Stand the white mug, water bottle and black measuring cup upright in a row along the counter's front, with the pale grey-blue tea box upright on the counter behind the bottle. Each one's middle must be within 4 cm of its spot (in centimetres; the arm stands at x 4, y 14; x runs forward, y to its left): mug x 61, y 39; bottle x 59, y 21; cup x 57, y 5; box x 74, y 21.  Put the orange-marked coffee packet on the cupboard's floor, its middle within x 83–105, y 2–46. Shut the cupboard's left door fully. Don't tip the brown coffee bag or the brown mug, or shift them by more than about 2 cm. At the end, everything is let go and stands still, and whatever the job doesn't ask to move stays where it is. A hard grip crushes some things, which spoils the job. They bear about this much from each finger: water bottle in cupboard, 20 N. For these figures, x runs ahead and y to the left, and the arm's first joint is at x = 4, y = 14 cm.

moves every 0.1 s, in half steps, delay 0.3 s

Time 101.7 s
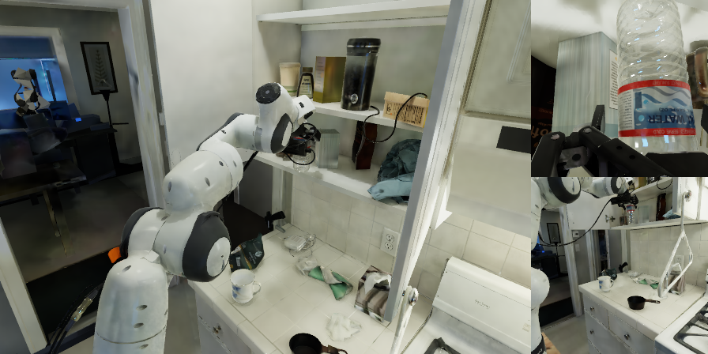C523 R534579515537558572411500546088e458584371

R497500497
R499502496
R499502496
R499502496
R497502497
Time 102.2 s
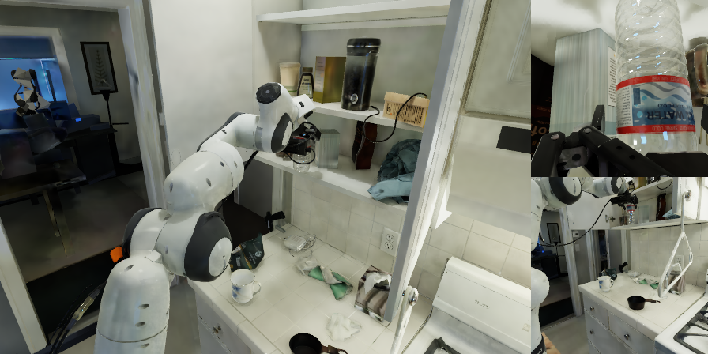C523 R534579516537558573411500545088e458585371

R497502497
R497502497
R497502497
R499502498
R496502493
R495502488
R495502488
R495502488
R495500490500500500474
R497500491500500500474
R496502493500500500477
R496502493500498500488
R495500494
R497500497
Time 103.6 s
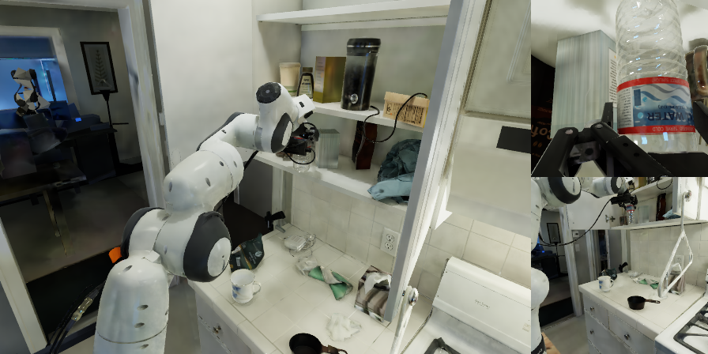C523 R534579515537558573411500545069e458584371

hold
hold
hold
hold
hold
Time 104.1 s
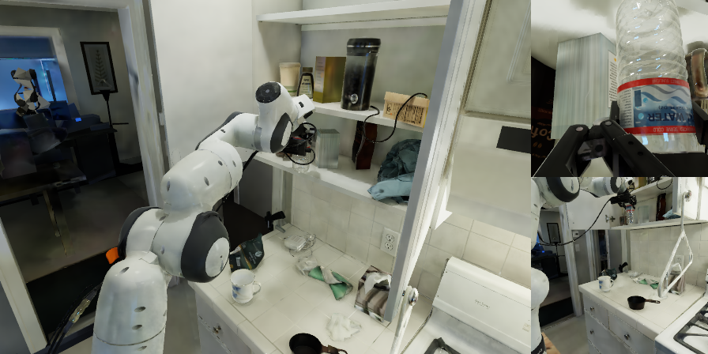C523 R533579514536558573410500545063e457584369

hold
R504494501
R502486501
R502486501
R501486502
R501488502
R501488502
R503488503
R503488503
R503490503
R503494503
hold
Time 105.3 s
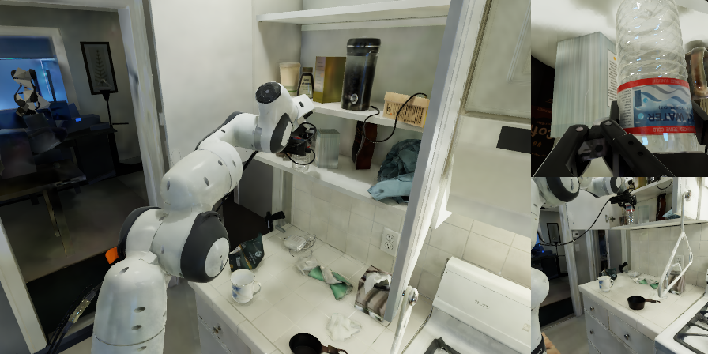C523 R533578514536558573410500544063e457583369

R503502505
R503504505
R503504505
R503502505
hold
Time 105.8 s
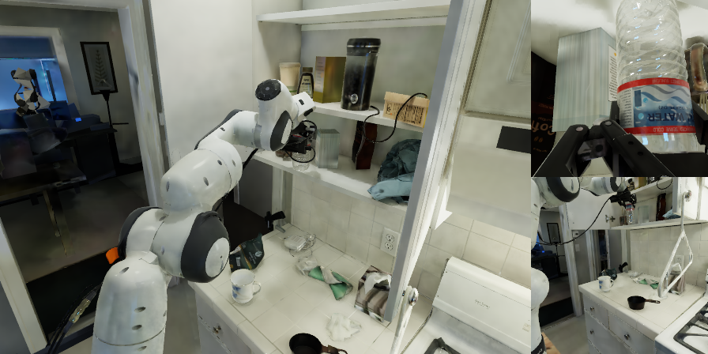C523 R533577514536558573410500544063e457584369

hold
hold
hold
hold
hold
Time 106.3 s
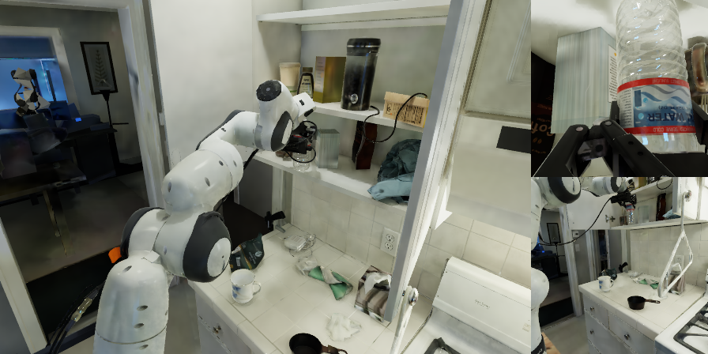C523 R534577514536558573410500544063e458584370

hold
R491502489
R486502479
R472502462
R459502443
R445504427
R438508414
R438526403501494498500
R439542398498490499500
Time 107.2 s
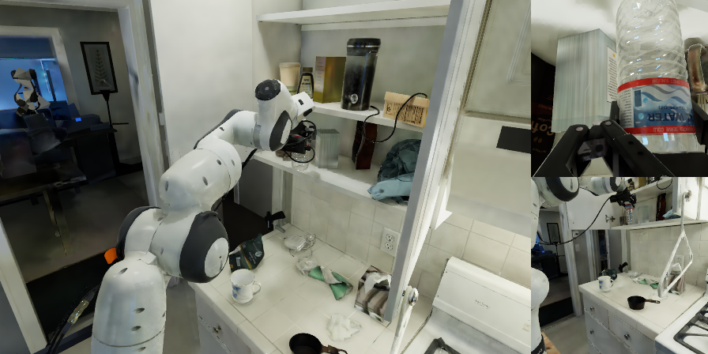C523 R531576512535558573410499544063e456581366

R446572391498480499500
R449594388498474501500
R457614387500470500500
R468628386500468500500
R474634387501468498500
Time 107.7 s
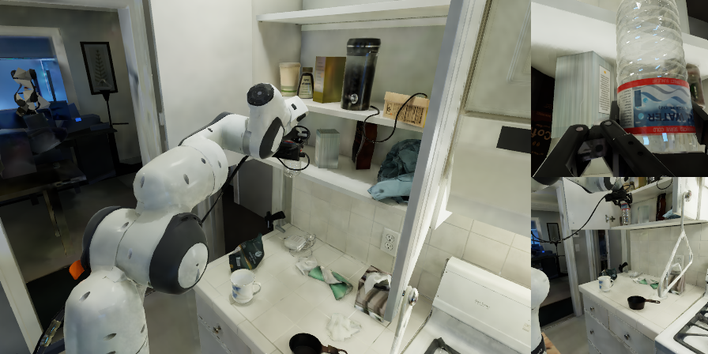C523 R523580501530559575407499537063e450575353

R477636392501468498500
R475640398501468498500
R474644402502468499500
R472656401502468499500
R470664401501466498500
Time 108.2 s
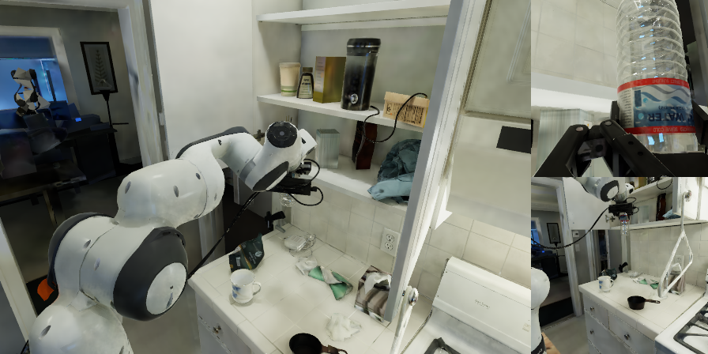C523 R520601486511560579401498515063e446571339

R466674400501468498500
R465678401502468499500
R462680405502470501500
R463682409502472501500
R466682414502474501500
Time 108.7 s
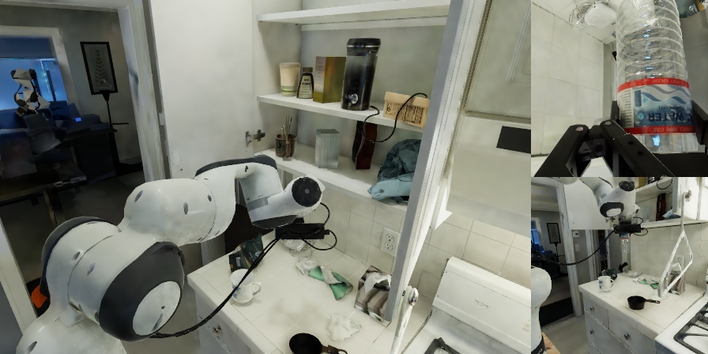C523 R519630472494559580400499493063e447571334

R470684422501476498500
R475670432500478500500
R478656441498482499500
R484630451498486499500
R488610459498490499500
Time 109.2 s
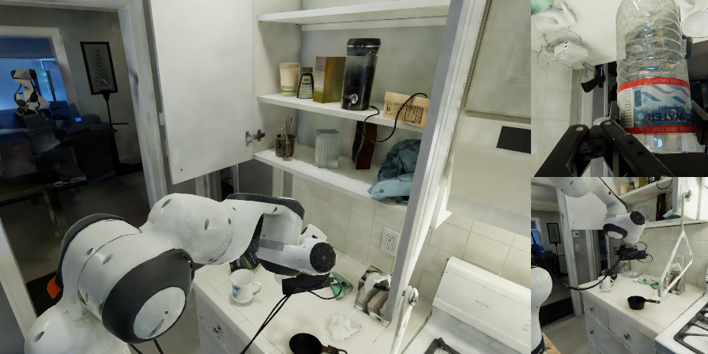C523 R514662458479557580403500475063e450571336

R490588464498492499500
R492574464498494501500
R494562467
R493554469
R494546471498500501500
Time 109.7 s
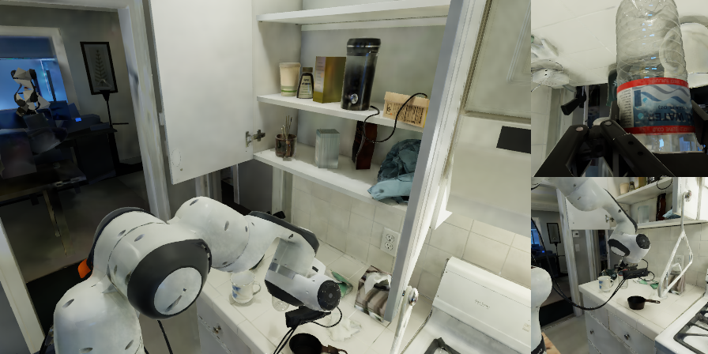C523 R512683453472557577406501465063e454574346

R492542472
R494538473
R494534473498500501500
R493532475
R495530475
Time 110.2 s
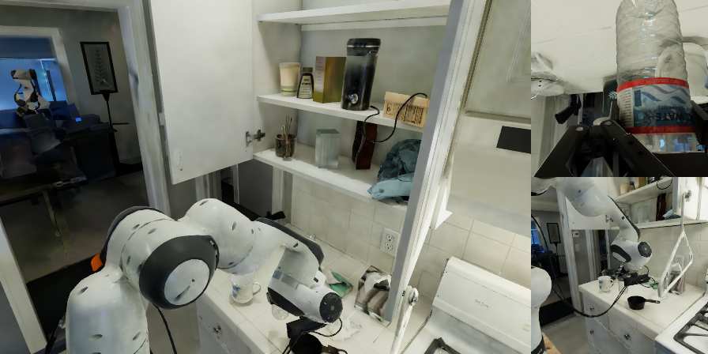C523 R511691451470556577407501463063e456576351

R494526477
R496524478
R496520478
R496516478
R496512480
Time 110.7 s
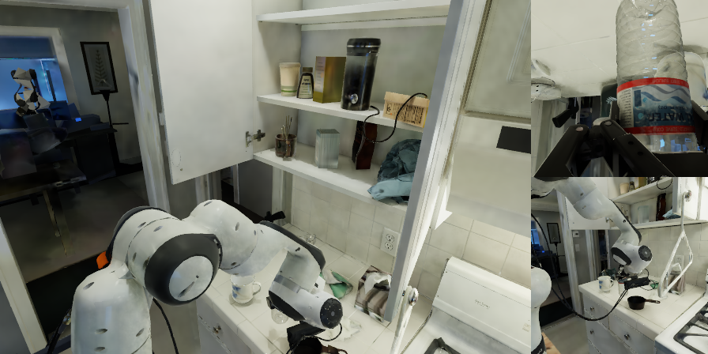C523 R511694450469556577408501462063e457577354

R496512480
R496510480
R496510480
R495508484
R495504490
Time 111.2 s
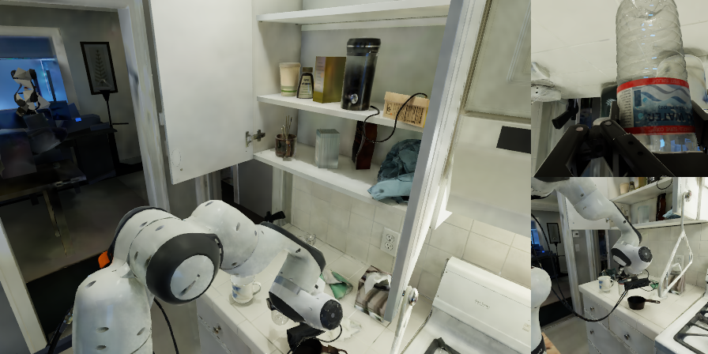C523 R511695450469556577408501462063e457577354

R495500494
R495498496
R495498496
R497498497
R497498497
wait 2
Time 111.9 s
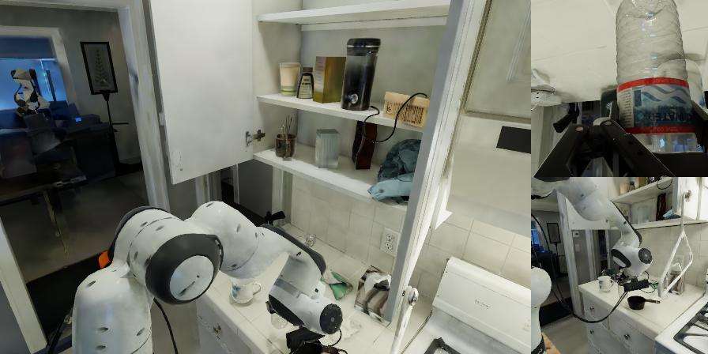C523 R511697448469557576407500463063e457577354

hold
hold
hold
hold
hold
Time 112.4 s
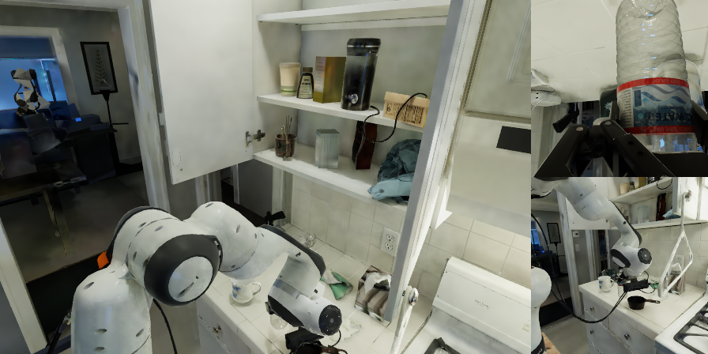C523 R510697447469557576407500463063e457576353

hold
R499500502500498500526
R499500502500500500526
R502500501500500500523
R502500501500500500513
hold
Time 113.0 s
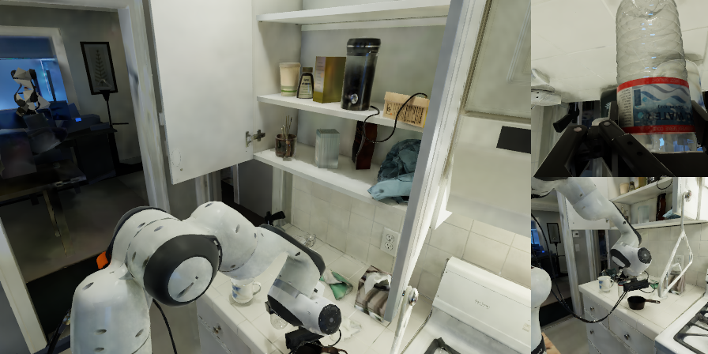C523 R510696448470557576407500463070e457576353

hold
hold
hold
hold
hold
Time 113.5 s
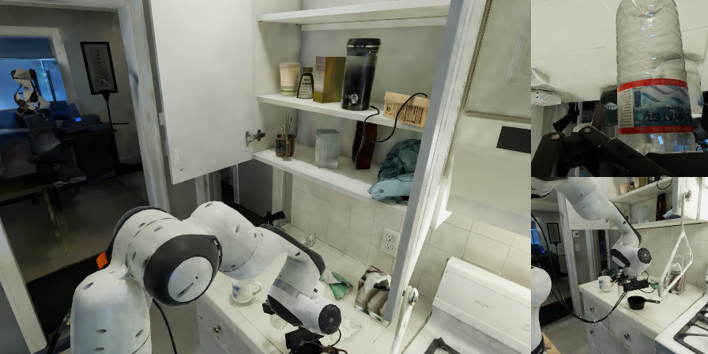C523 R510696448470557576407500463088e457576353

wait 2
R510480488
R518458476
R532412476506506502500
R543370484511512505500
R546336506517518507500
R545318522519520506500
R541314542521522506500
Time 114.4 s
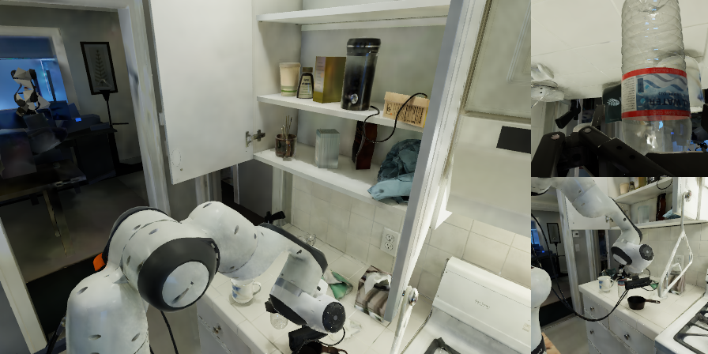C523 R514691446471557577407501463088e456575349

R538320554521522506500
R534326565519522506500
R536332574519522506500
R537336583521522506500
R539338590521522506500
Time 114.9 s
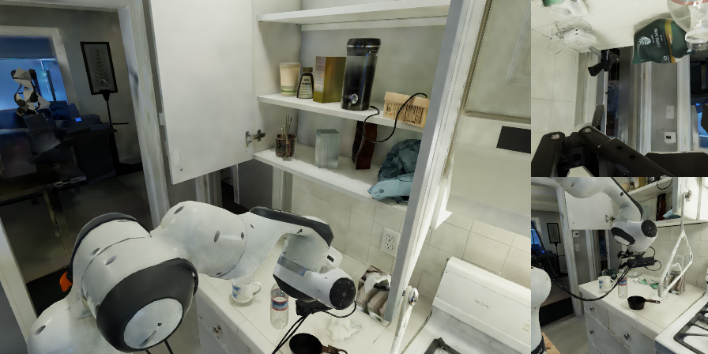C523 R523657451480544587403504476088e452572334

R542342595519524506500
R545344600519524506500
R546348608517524505500
R552356616517522507500
R565370629519520508500
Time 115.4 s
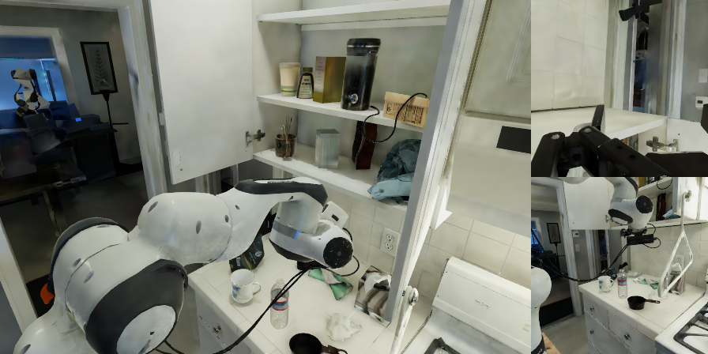C523 R530624464493532595401506490088e449571331

R577382639520518508500
R590398649523516507500
R599408654524516505500
R599428648524512505500
R596442636522510505500
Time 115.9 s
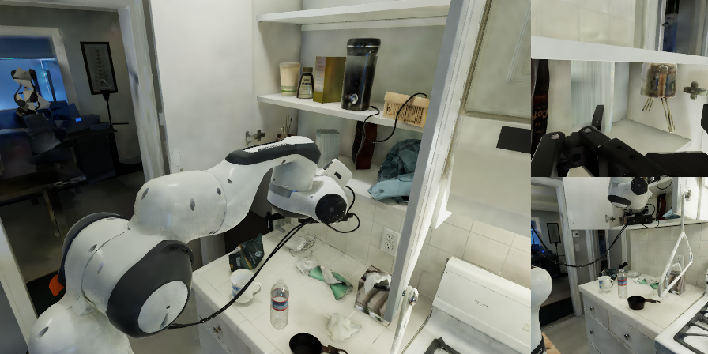C523 R539593480505517598400504504088e450572339

R584462616518506503500
R571474597513504504500
R547490573510500503500
R530502553505498504500
R517510539
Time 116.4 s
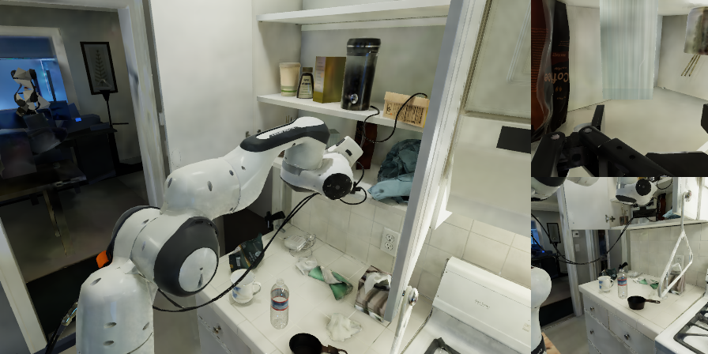C523 R553577499512503599401502512088e457578359

R511512531
R506514527
R507518525
R505518525
R503516518
